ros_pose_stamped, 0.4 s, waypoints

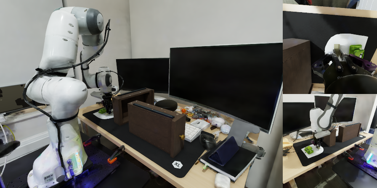R 411 293 37, 0 1 -100, -2 100 1, 22. Camera -164 -589 488, 70 65 -29, 67 -74 -3
pose: {position: {x: 0.4113, y: 0.2929, z: 0.0367}, orientation: {x: -0.011, y: 1.000, z: 0.004, w: 0.001}}
gripper: {position: 0.0224}

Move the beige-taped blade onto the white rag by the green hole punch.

pose: {position: {x: 0.4195, y: 0.2954, z: 0.0236}, orientation: {x: -0.011, y: 1.000, z: 0.000, w: 0.001}}
gripper: {position: 0.0003}
